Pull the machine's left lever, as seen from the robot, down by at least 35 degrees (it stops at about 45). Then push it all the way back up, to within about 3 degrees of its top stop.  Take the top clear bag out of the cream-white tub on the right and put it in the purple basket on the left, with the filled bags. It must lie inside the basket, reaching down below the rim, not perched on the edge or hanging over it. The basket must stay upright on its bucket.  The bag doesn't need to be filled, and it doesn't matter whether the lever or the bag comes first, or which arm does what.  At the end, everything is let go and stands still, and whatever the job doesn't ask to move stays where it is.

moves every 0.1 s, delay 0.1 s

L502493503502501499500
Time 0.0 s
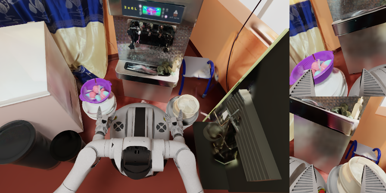C559 R555785388501540592595471511119e560739225 L428780390502537593595529486119e384726239

L504487506504501497500
L508472512509502494496
L511460518513504492496
L515446524517505489492
L516437527519506487494
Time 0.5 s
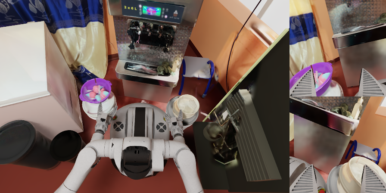C559 R555785388501540592595471511119e560739225 L433764397511520597597520485112e385729240

L517433528521506487492
L518432528521505488495e502541523
L521432527521506487492
L522430525522506487495
L523430523520504490492
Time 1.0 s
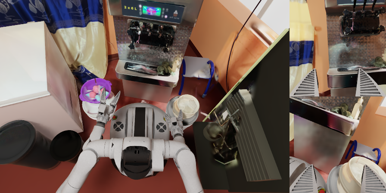C559 R555785388501540592595471511119e560739225 L443735409520486597598505480099e386744250

L524429521517502493495
L526429519513500496491
L528428517512499498494
L530426514512498499491
L530427513511498499494
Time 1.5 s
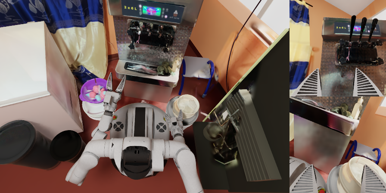C559 R555785388501540592595471511119e560739225 L458700419519461590598499479082e390765283

L530425511511498499491e519518597
L530424510512497499494e526509600
L530424509513497499491
L529425510512497499494
L525434508510498498492
